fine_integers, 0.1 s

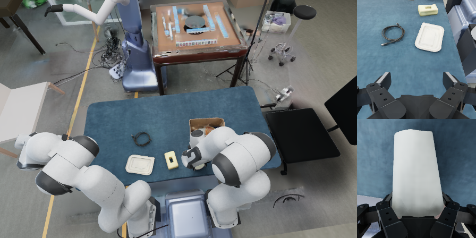R 210 -148 33, -32 -6 -94, 19 -98 0, 68. L 348 547 197, 1 -71 -71, -100 -2 0, 85. Camera -101 -3 1233, 50 -3 -86, -11 -99 -3
20987,-14813,3348,30525,2946,-5176,6825,34812,54718,19661,17810,-17399,7357,8482

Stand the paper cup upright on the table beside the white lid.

21261,-14714,3836,30536,2942,-4978,6826,34815,54716,19653,17804,-17411,7380,8499
